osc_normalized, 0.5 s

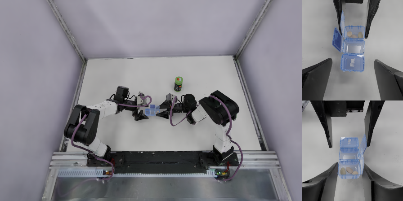R 263 17 72, 3 100 -6, 100 -3 0, 41. L 264 77 70, 3 -91 -42, -100 -4 2, 75. Camera -169 19 955, 50 4 -87, 0 -100 -4

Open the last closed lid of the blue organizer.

[-0.002, -0.004, -0.006, -0.003, 0.006, -0.001, 1.00, 0.000, 0.000, 0.000, 0.000, 0.000, 0.000, -0.99]
